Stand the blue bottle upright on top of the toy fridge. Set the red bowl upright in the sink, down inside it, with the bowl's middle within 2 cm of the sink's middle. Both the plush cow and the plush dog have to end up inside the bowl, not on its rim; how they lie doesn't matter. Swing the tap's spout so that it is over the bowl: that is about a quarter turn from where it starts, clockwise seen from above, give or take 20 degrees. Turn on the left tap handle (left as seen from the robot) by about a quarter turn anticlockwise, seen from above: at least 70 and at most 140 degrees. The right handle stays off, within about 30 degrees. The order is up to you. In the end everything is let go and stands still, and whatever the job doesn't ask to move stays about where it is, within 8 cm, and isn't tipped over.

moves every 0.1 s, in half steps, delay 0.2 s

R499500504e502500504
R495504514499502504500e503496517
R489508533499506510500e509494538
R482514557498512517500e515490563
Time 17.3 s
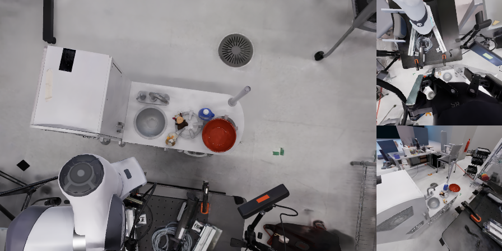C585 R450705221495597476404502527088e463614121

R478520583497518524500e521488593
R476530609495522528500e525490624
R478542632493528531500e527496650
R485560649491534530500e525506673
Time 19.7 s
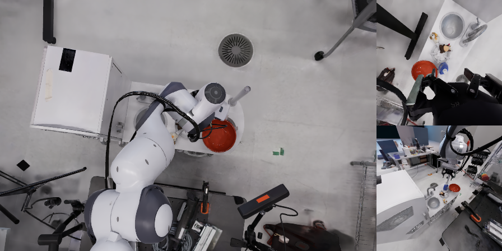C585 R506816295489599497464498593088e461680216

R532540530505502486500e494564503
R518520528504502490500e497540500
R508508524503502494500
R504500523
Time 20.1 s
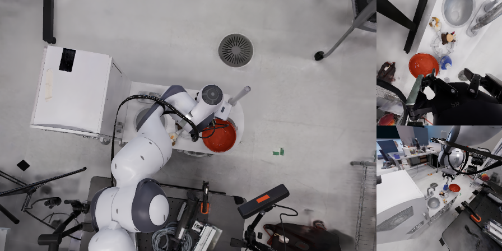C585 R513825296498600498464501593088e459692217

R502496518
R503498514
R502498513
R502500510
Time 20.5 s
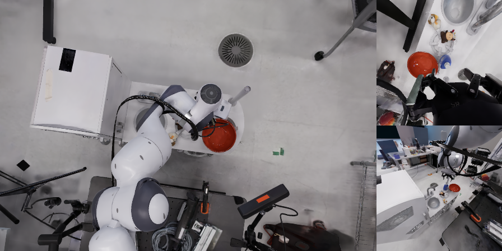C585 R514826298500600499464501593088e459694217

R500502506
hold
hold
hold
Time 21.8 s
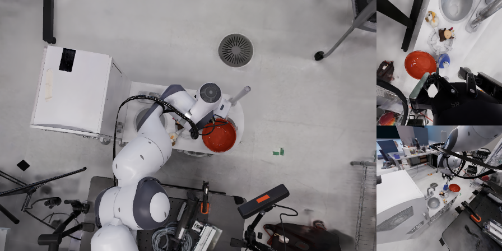C585 R515829299501600499465501594061e460698217

R506570505
R500554503503500503500e538534497
R499532507503502503491e534514499
R500514511503502503491
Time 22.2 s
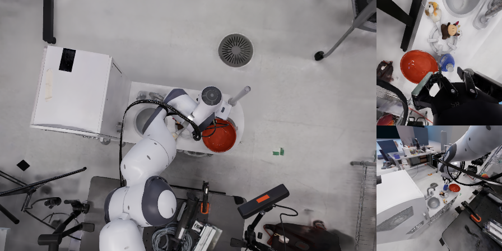C585 R516840298501600498465502594052e464707216

R505500515504500501485
R505496513504500501492
R503498511503500500460
R502498507503500500465
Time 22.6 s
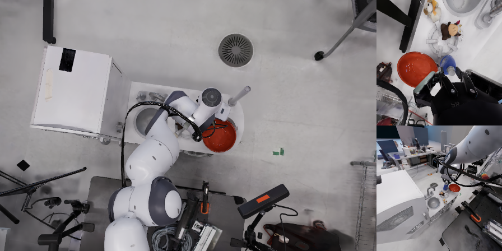C585 R516843298500600499466501594038e467709216

R500498506503500500467
R501498501501500501475e519486504
R498474493499500501475e507458507
R495448485497502503475
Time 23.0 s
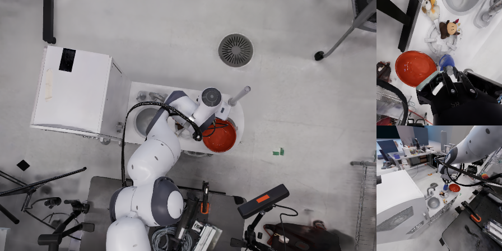C585 R516843299501600500465500594025e468708216

R499408486
R501376487
R498342485
R493320475493500505490
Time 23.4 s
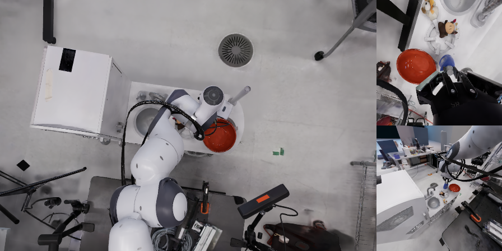C585 R518837301500600501466499594025e469703217

R484298464492498503490
R478286456493498505490
R463280449493498505490
R448278444492498506490
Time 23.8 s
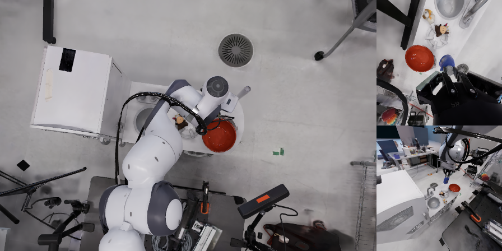C585 R519813305501600502467498594025e466685217

R433282440492498506490
R424286441493500505490
R409292443493502505490
R397300443495504506490
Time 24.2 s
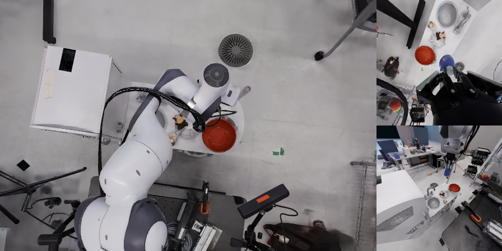C585 R515781304502600502465499594025e459663210

R371318448495506506490
R351336455496506504490
R320376465496506504490
R301410471496504504490
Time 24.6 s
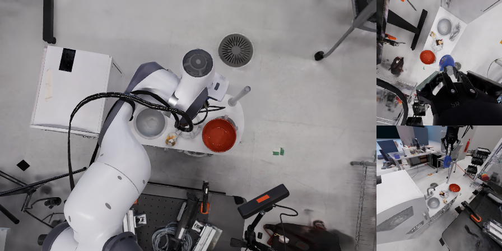C585 R501751303502600502465499594025e451646199

R288452479494504503490
R290478483493504502490
R294494487493504499490
R297498495493504499490
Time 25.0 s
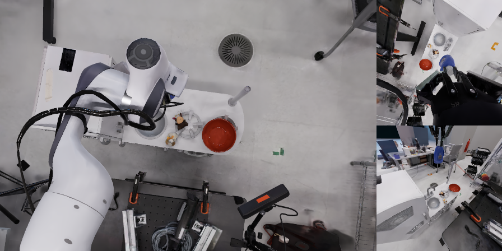C585 R471736303501600503465498594025e442638189

R298498504494504497490
R299498511494502497490
R301500512494502497490
R301502512494502497490
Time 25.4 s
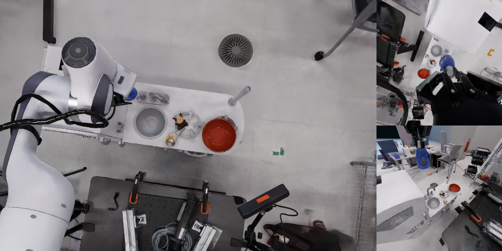C585 R438735303501600502465498594025e433639185

R332522508
R360542504497502500490
R409562498
R446570494494502503490
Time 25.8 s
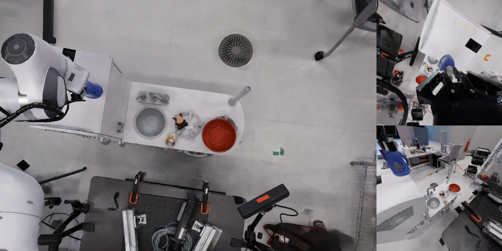C585 R410736305501600502465499594025e426646186

R473562497
R484550499
R486530501
R486514501
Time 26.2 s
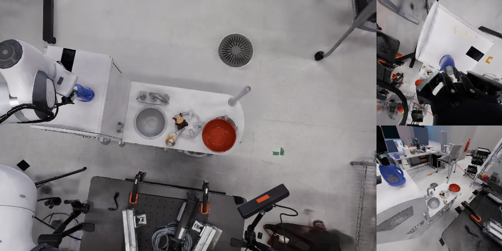C585 R402745304502600500465501594025e422651188

R484506499
R484502499
R484502499
R484502499
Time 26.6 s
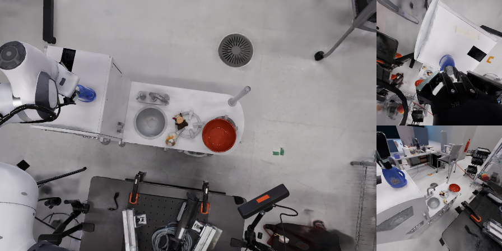C585 R402747304503600500466501594025e422653189

R487502499
R493502499
hold
hold
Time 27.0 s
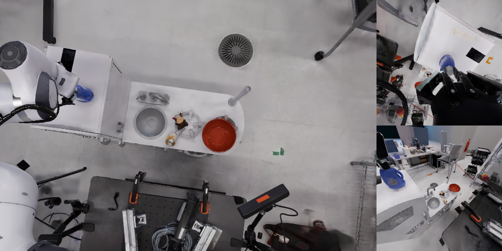C585 R400747304500600500467500594025e422653189

R504500498
R504500498
R504500496
R501498496
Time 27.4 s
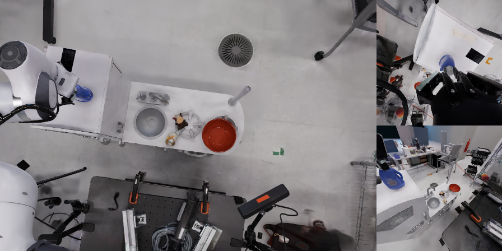C585 R400748304500600500466500594025e421653189

R501498496
R501498496
hold
hold
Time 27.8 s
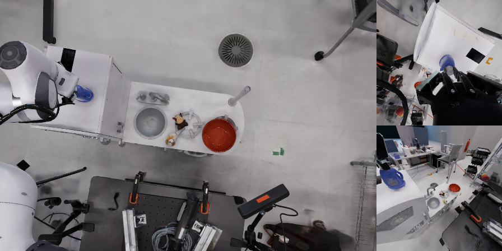C585 R400748304500600500466500594025e421653189

hold
R499500499500500500540
R499500499500500500540
R499500499500500500540
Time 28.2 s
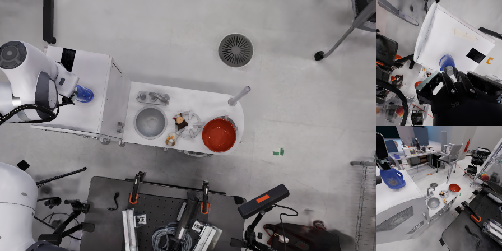C585 R400748304500600500466500594025e421653189

R500500500500500500531
R501480496500502500521
R500462492499504501512
R519434482500506503500
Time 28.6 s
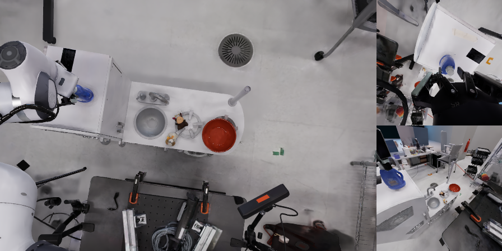C585 R400748304500600500466500594058e421653188

R536412473503508506500
R589424460505510507500
R635446445502512507500
R674476438500512506500
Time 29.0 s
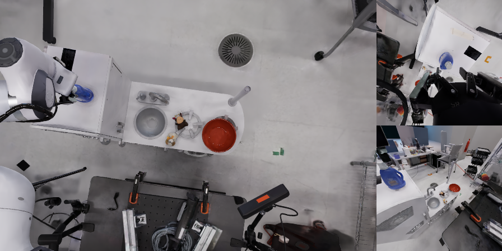C585 R403740304500600502467499595065e422650186

R691496437503510506500
R690518436504510504500
R681532433504508504500
R667556431506508503500
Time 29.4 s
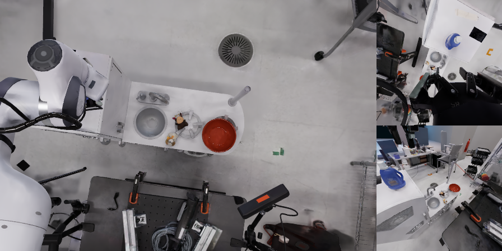C585 R429734300499600503474497597065e428640182

R660574433506508503500
R647598432504508501494
R636614432506508503494
R625628436506508503492
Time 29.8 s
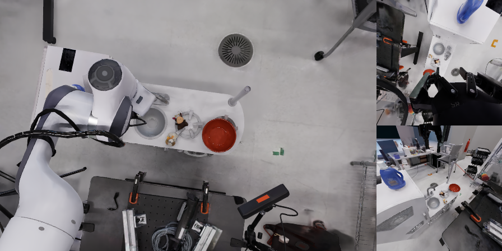C585 R457741293500600504480496598065e435634180

R616638436507508501500
R616644439506508500495
R618648440504508498500
R621648440506508497494
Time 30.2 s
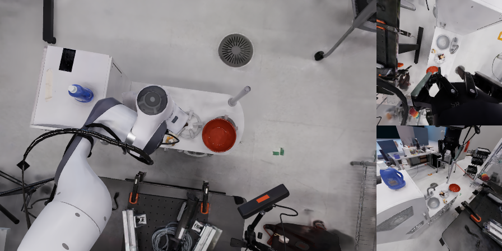C585 R477759284498600505485495599056e439635184

R624648443506508497500
R624646443506510497494
R624646443506510497500
R624644446504508496494
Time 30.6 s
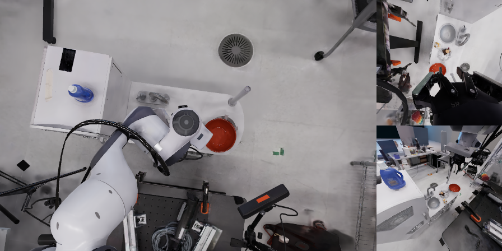C585 R495780275498600507490493599050e445643194

R625642450504508496500
R621646457505508494494
R619650460505508494500
R602658463504506493500e579626559
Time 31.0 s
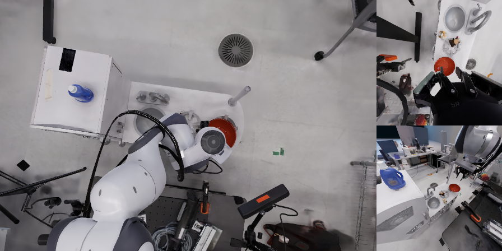C585 R514801265498600508496492600043e455654205

R589664465501504493500e573636551
R564652472500502492500
R544642478500500492500
R523610481500500494500
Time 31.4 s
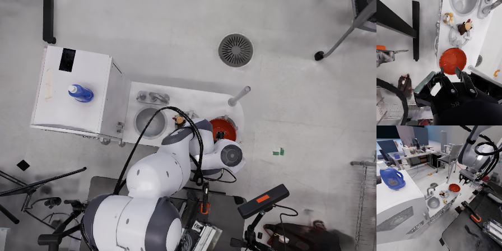C585 R528822257498600509500491600041e467669213

R512580481
R508544488
R508520497
R507504501
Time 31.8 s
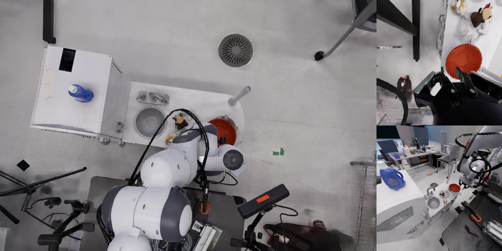C585 R531838253498600508500492600041e472682216

R506500503
R507500498
R507500495
R504500496
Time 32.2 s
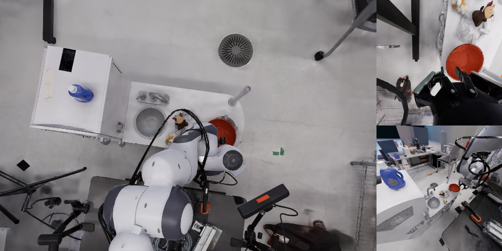C585 R531840254498600509500491600041e472684217

R503500497
hold
hold
R499496501
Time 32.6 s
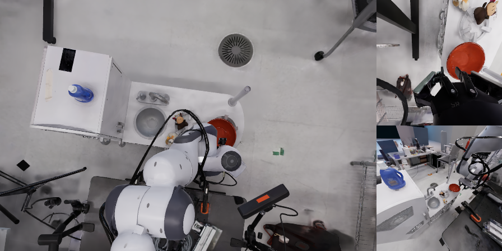C585 R532840253500600509500491600041e473684217

R497496500
R497496500
R497496500
R499496499
hold
R498498496
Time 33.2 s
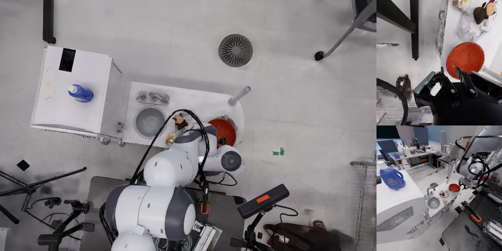C585 R532840253500600509500491600041e474684217

R498500496
R498500496
R498500496
R498500496
R498500496
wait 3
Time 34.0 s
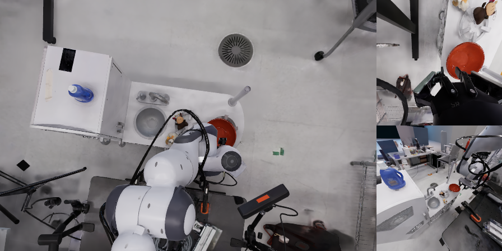C585 R532840253500600509500491600041e474684217

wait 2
R502510504
R505524507
R503544508499500499495
R505564510500500497495
R506578511
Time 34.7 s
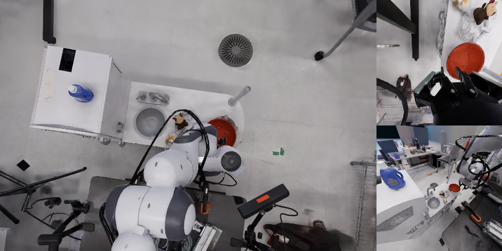C585 R532840253500600509500491600040e474684217

R510586512
R512576508500500497500
R510566507
R512548508500500497493
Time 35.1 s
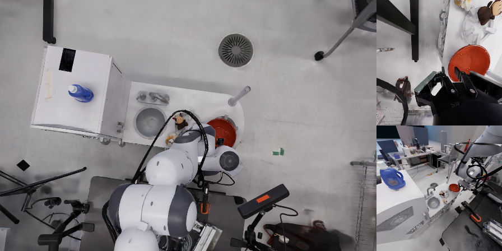C585 R530847253499600509500491600036e475689217

R512534511500500497493
R513526512500500497486
R513522512500500497492
R512522511500500497473
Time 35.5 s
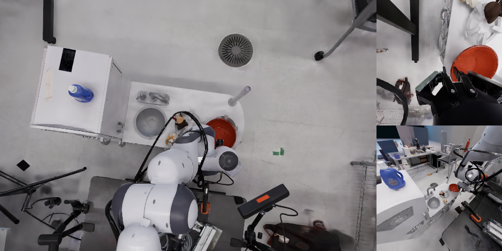C585 R530851252499600508500492600028e475694217

R512522508500500497480
R512522505500500497482
R509518502500502497490
R501496496499502499490
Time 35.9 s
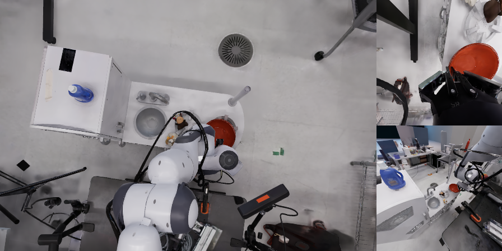C585 R530852253499600509499491600010e475694217

R495478487497502500490
R495438487497500500490
R494398489
R462378509503474503490
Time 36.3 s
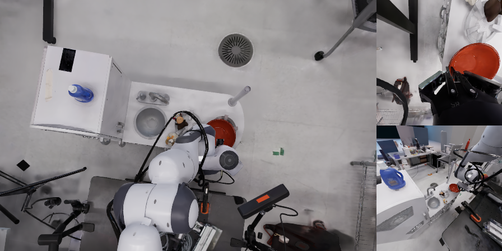C585 R531852253499600509499491600010e475694217

R426372527509450505491
R373404543513426509492
R336438550518414513492
R311468543519410515492
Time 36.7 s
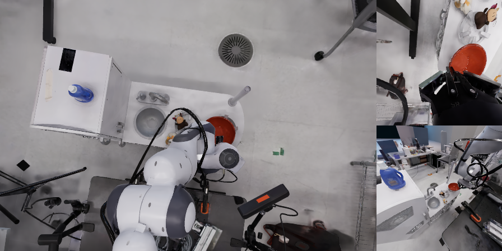C585 R529841258499599512486488598008e473686217

R305484532519408515492
R307494520518410513492
R310496515518410513492
R330508519518420513492
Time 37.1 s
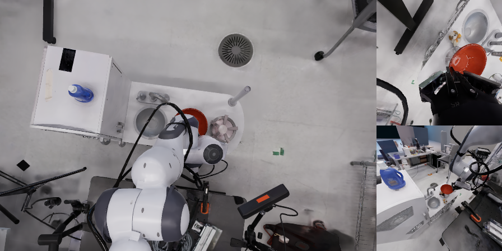C585 R503838267487597518446478581008e469679216

R348520529516430512492
R388536538513456509492
R421556544509480505492
R447578546504492504492
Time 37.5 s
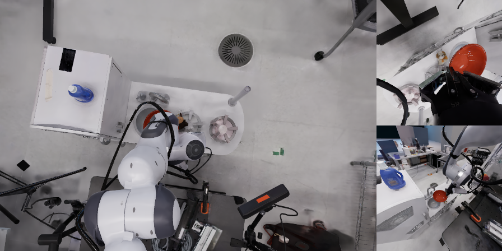C585 R478840271474595518421469553008e464680216

R459592550
R469596551
R471596549
R473584529
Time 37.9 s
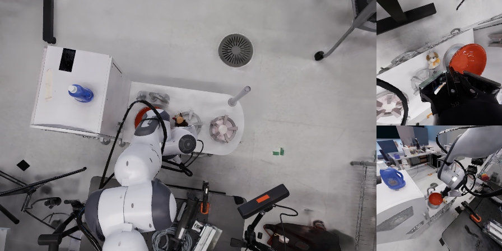C585 R469849277471594519419466547008e461690217

R476572511496496502492
R483546503
R487526502
R490508505
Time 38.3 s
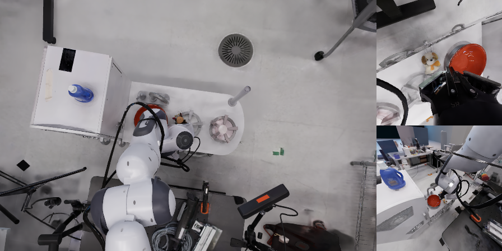C585 R467861280471594519419465547008e460702217

R492500506
R492496503
R493498502
R494498497
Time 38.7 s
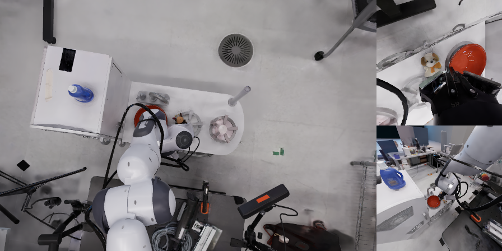C585 R466863281471594519419465547008e460706216

R496500496
R496500496
R498500496
hold
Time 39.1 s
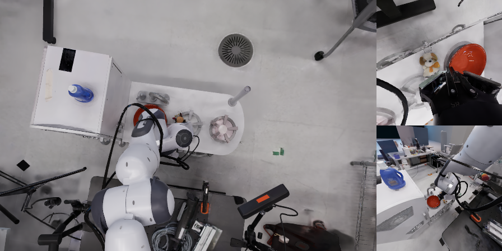C585 R465863281470594517419465547008e460706216

hold
hold
hold
hold
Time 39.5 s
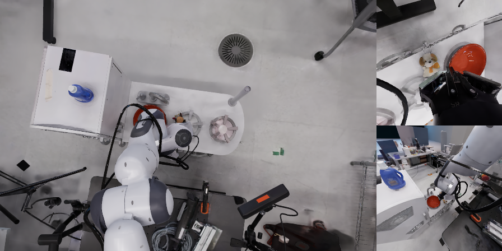C585 R465863281470594517418466546008e459706216

hold
R504504496497502497492
R508506494494502492492
R505506494490500488492
R498504496488500486492
R493504499491500489492
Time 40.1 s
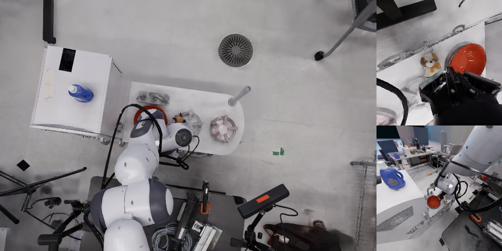C585 R466864280471595515418467548008e458706216

R493504502495500493492
R497504503
R503504503
R506502503501500499516
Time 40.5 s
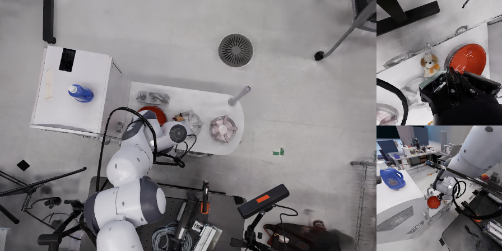C585 R465864280476596511417474549008e454706215

R504502504500500500516
R502502504500500500516
R499502504500500500507
R497486494e512480505
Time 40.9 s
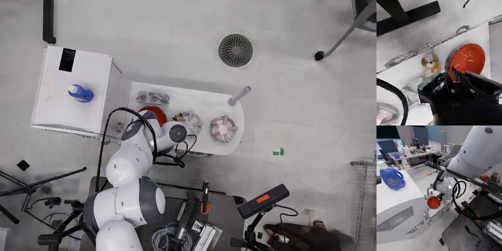C585 R466864279477597511417474549021e454707215

R497470483499500501500e510458507
R511442483499496501500
R522414485500494500500
R532410494501472493508
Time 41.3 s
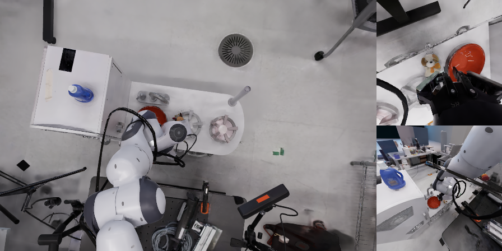C585 R466863279477597510416475548024e454706215

R538416500502450486508
R541430503502432483515
R540446504499424480509
R538454506499420480516
